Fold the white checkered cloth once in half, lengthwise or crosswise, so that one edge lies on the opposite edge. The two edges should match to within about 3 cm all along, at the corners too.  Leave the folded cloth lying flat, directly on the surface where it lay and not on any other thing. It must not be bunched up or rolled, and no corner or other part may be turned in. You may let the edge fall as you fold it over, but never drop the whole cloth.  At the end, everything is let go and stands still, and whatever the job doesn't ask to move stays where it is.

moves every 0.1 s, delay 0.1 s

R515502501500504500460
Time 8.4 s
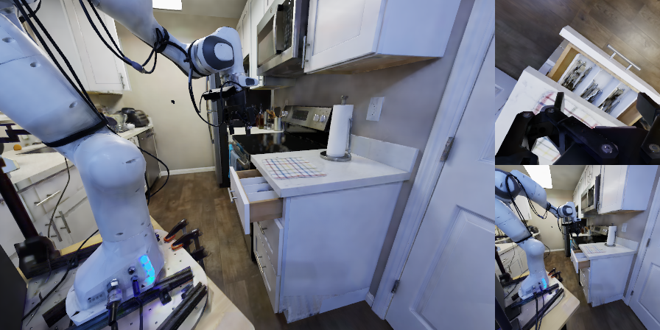C520 R495534424508600503427504569088e408449334

R530505501500508500460
R530505501500508500460
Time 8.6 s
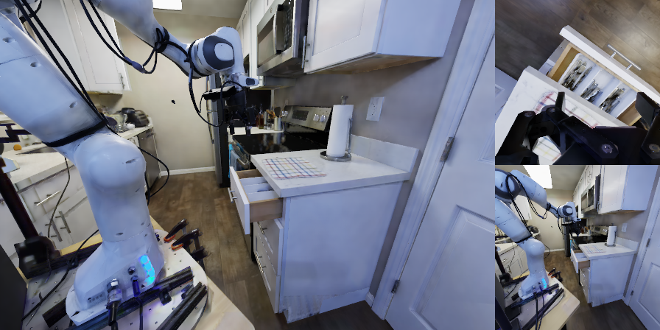C520 R496534424508600504428504569081e409449335

R539508501500510500470
R543510503500511500480
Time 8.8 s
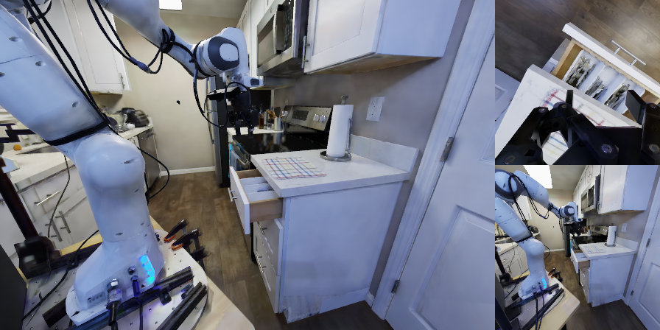C520 R500535424508600504431503572062e411448337

R549511503500513500489
R538509502500510500500
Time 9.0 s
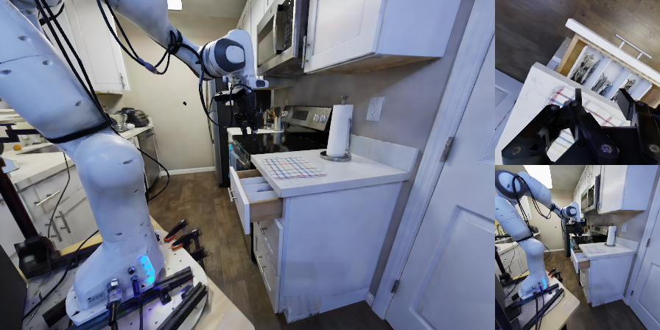C520 R506536424508600504435502576047e414448340

R539511503500511499500
R541512503500512499500
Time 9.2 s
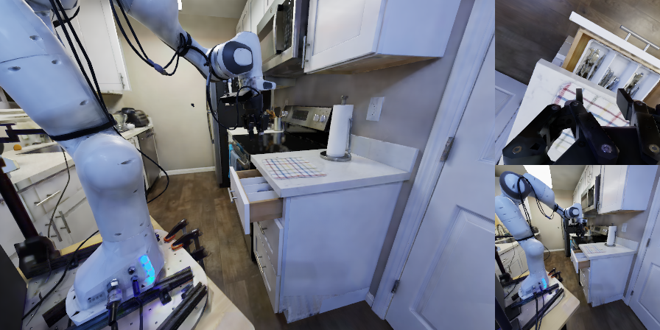C520 R512538425508600504438502579046e418447344

R546513503500513499500
R536511501500510499500
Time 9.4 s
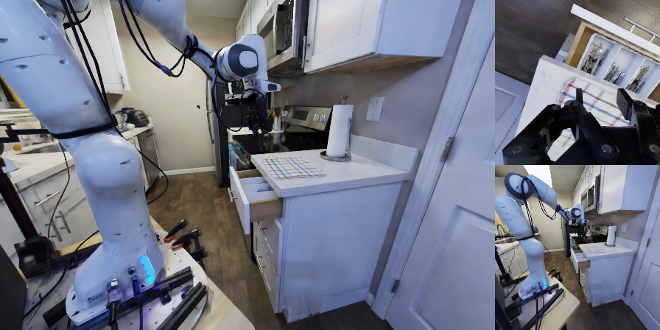C520 R517539425509600504443502582046e421447347

R538513501500511500500
R540515502500512500500
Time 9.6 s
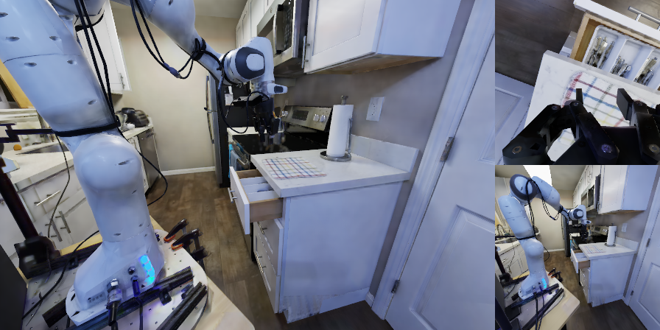C520 R522541425509600504447502585046e425447350

R545517503500513500500
R535514502500510500500
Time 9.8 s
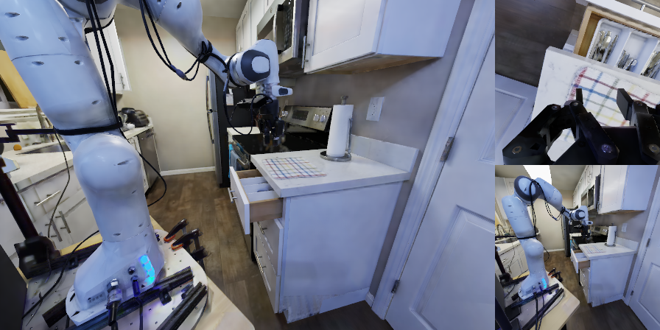C520 R528543425509600503452502587046e429448353

R536517503500511500500
R538519504501512500500
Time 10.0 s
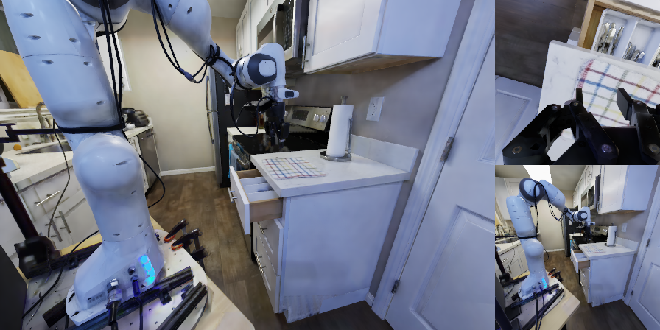C520 R533545425509600503456502590046e433449356

R542522504501513500500
R533517503501510500500
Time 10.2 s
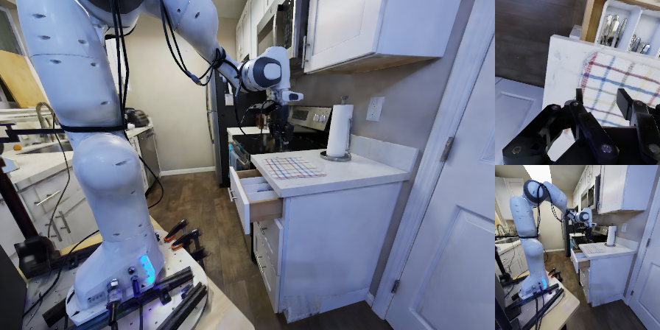C520 R538547425510600502461502592046e436450359

R533521504501511500500
R534523505502512501500
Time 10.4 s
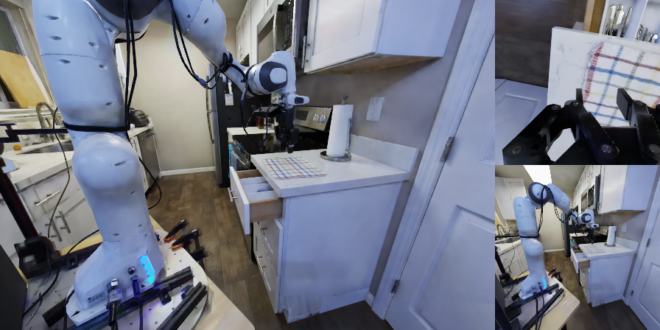C520 R543550425510599501465502594046e440451361

R536525505502513501500
R530522503502511501500
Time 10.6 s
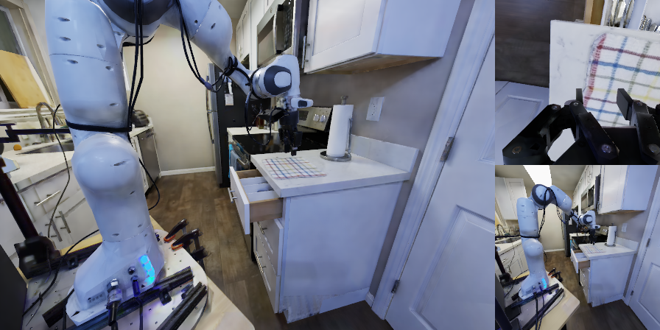C520 R548553426510599501470502595046e444452364

R526522503501510501500
R521520504501509500500
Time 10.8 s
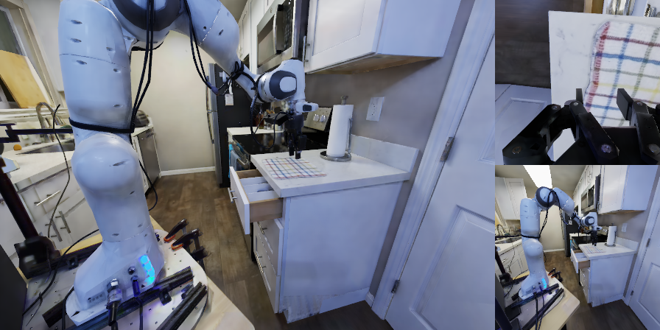C520 R552557426510599501475501597046e448454366

R518518504502508500500
R516516503502507500500
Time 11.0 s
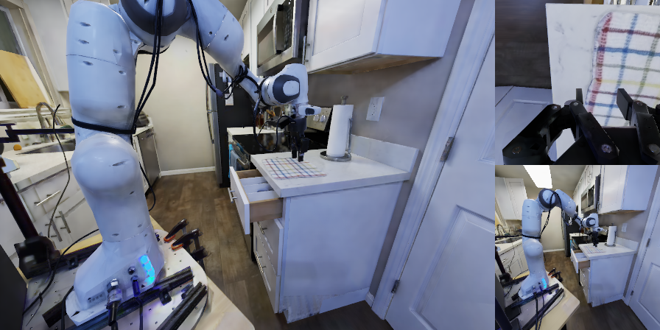C520 R555559426510599501478502598046e450456368

R513514502502506501500
R511511501501506501500
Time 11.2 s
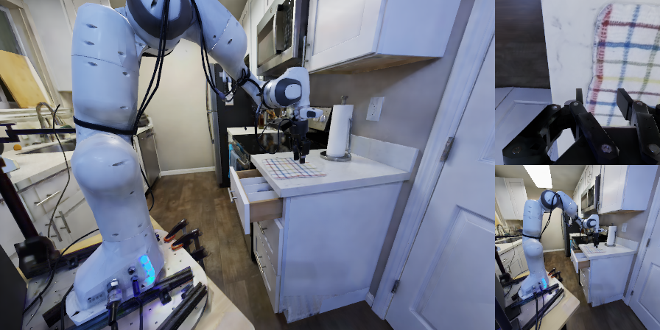C520 R557562427510599501480501598046e452457370

R510510501501505500500
R509509501501505500500
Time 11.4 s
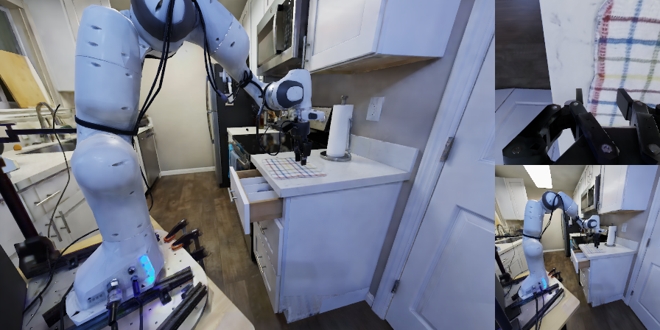C520 R559563427510599501482501598046e454458370

R508509501502505500500
R508509500502505501500
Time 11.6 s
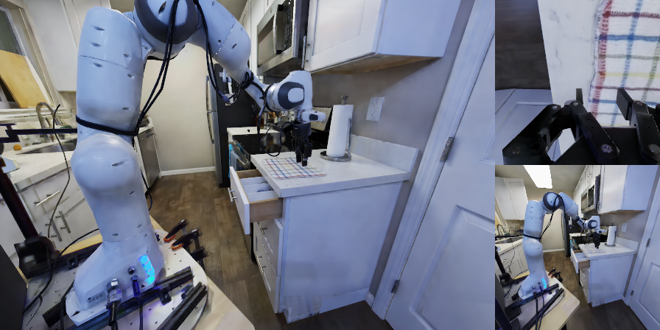C520 R560564427510599501484501599046e455459371

R506507500502504501500
R504505500501503501500
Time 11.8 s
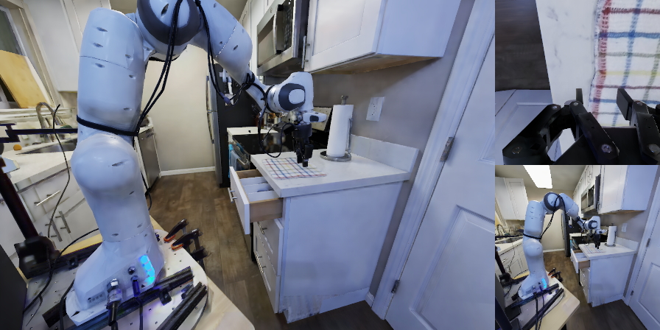C520 R561565427510599501485501599046e455459372

R502503500
R501502501
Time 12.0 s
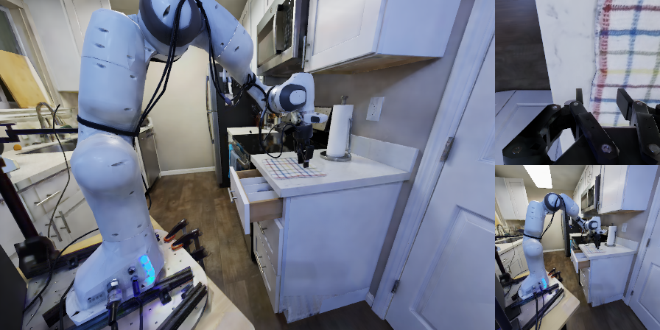C520 R561566427510599501486501599046e456460372

R500502500
R499502500
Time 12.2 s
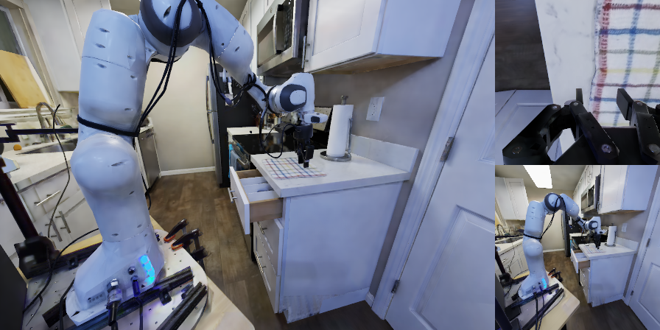C520 R562566427510599501486501599046e456460372

R499502500
hold
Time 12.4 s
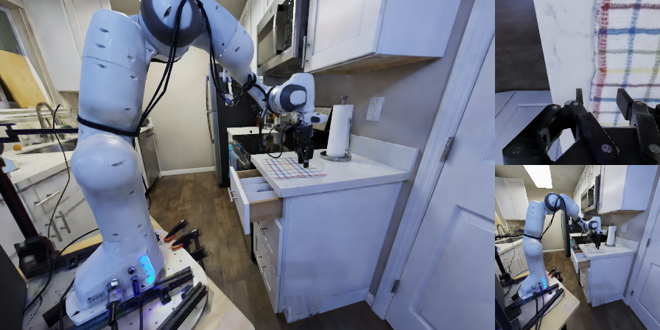C520 R562566427510599501487500599046e456460372

hold
hold
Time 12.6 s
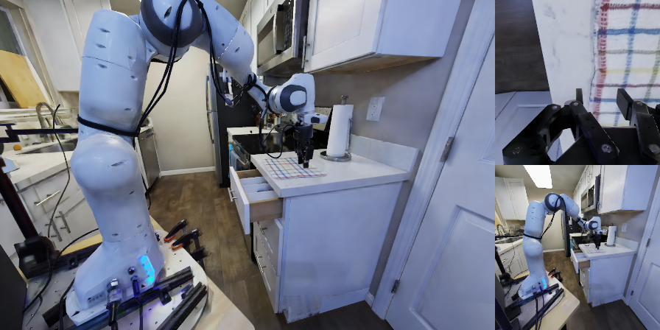C520 R561566427510600501487500599046e456460372

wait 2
R500511499500500499500
R500519499
R500525499500501498500
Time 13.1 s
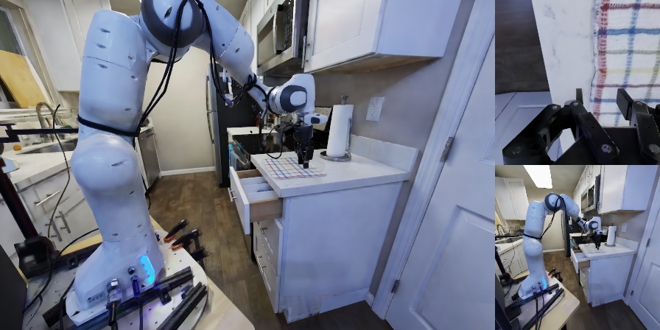C520 R562567427510600501488500599046e457460372

R499526499
R498522499
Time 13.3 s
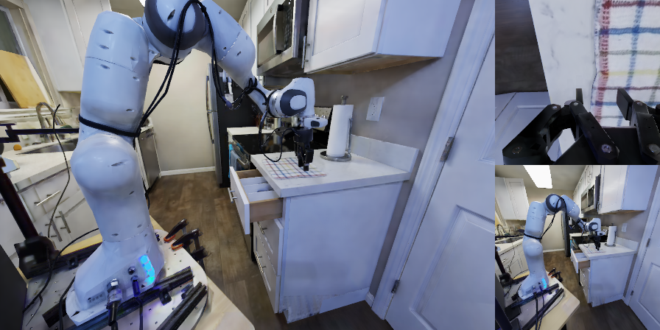C520 R562571427510599501488500599046e458461373

R497516499
R497512499
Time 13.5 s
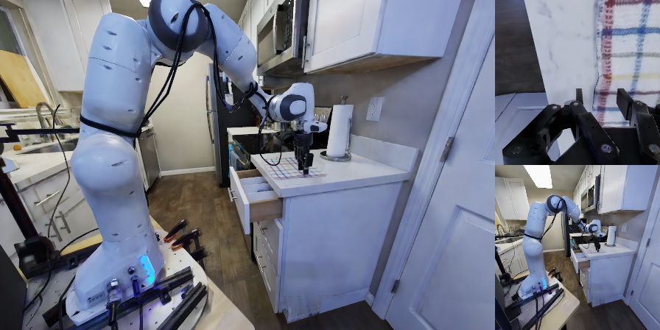C520 R562574427510599501489500599046e459462374

R497510500
R497510500
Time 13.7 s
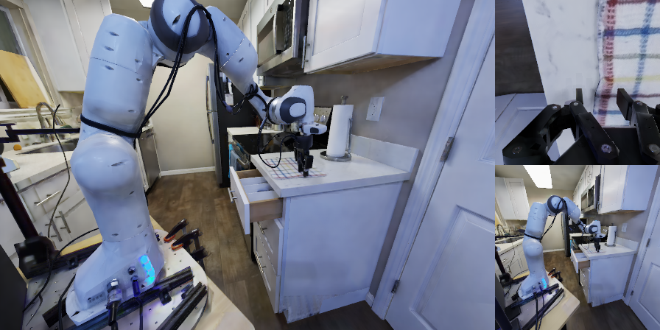C520 R562576427510599501489500599046e459463374

R497510500
R496511500
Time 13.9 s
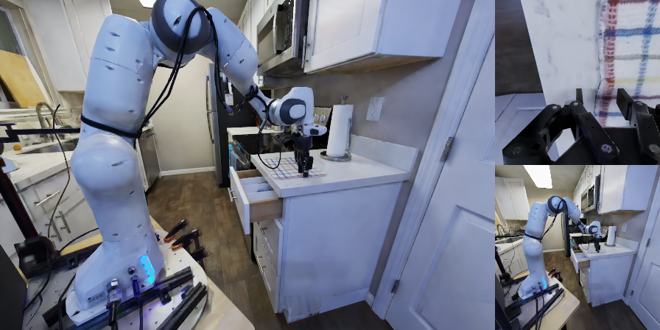C520 R562577427511599501489500599046e460463375

R496508500
R496505500501499498460
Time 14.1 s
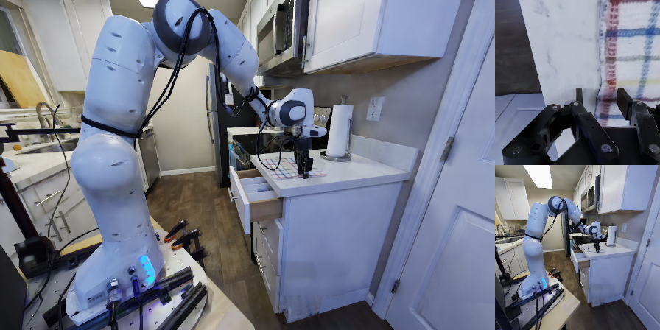C520 R562579427511599501489500599046e460463375

R496503501501499498460
R495502500501499499460
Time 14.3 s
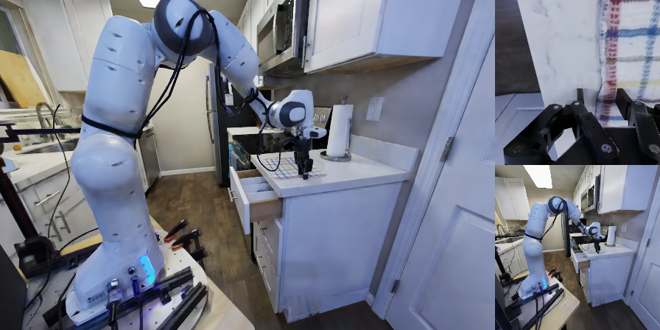C520 R563579427511599501489500599039e460463375

R494502498500500500466
R494503496500500500476
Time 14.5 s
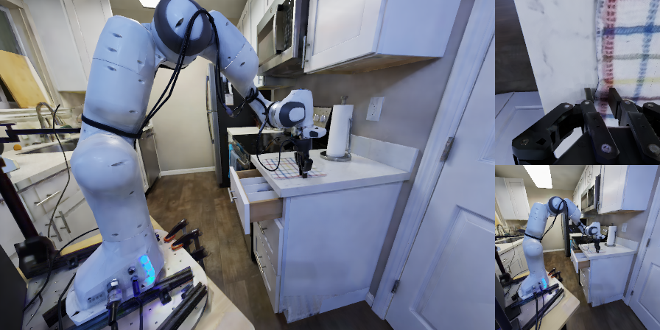C520 R563579428512599502489499599021e460463375

R493503496499500500485
R493503497500499500492
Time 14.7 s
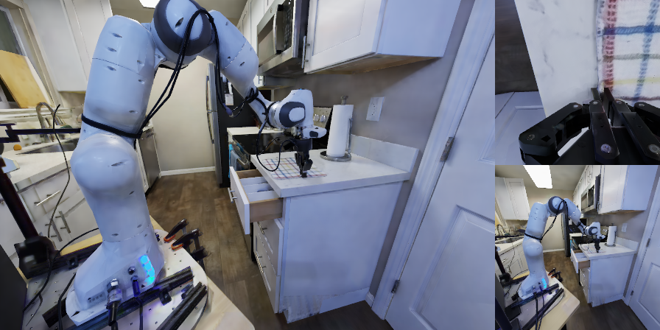C520 R563579428512599502489499599009e460463375

R493502497499499500492
R494502497499499501492
